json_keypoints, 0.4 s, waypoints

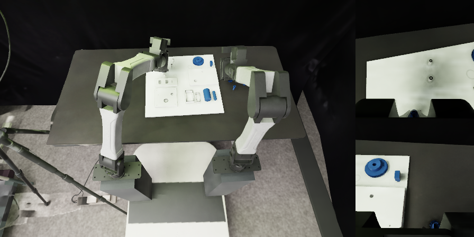R 433 -265 58, 74 3 -67, 3 -100 -1, 30. L 500 47 53, 68 -13 -72, -20 -98 -1, 10. Camera -192 2 830, 46 -2 -89, -6 -100 -1
{"right": {"points": [343.9, -269.2, 139.1, 431.8, -240.3, 58.6, 433.4, -290.4, 58.0]}, "left": {"points": [418.0, 62.9, 138.8, 496.9, 32.1, 52.5, 502.9, 61.4, 52.7]}}

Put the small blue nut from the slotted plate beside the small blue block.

{"right": {"points": [408.0, -231.2, 114.8, 509.3, -197.4, 54.6, 513.6, -246.9, 54.6]}, "left": {"points": [421.0, 149.0, 147.8, 505.3, 131.7, 63.6, 507.3, 151.6, 63.8]}}
